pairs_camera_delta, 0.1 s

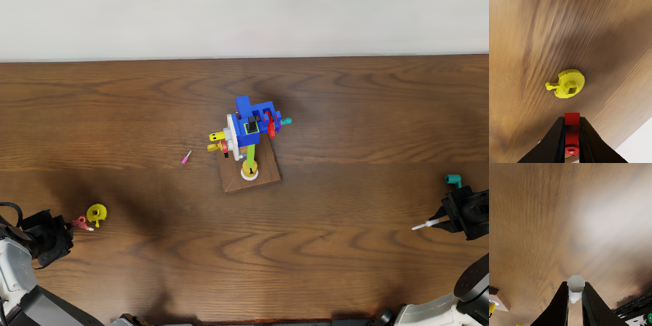R 426 130 836, -34 35 87, 31 92 -24, 11. L -396 142 844, 9 -10 99, -40 -91 -6, 10. Camera 932, 0 -38 -93

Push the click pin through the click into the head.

R: position x=-62 y=-54 z=-24 rotation rx=+12.0 ry=+1.6 rz=+4.1 grip=-11 | L: position x=+17 y=-55 z=-11 rotation rx=+7.2 ry=+0.4 rz=+19.8 grip=-10
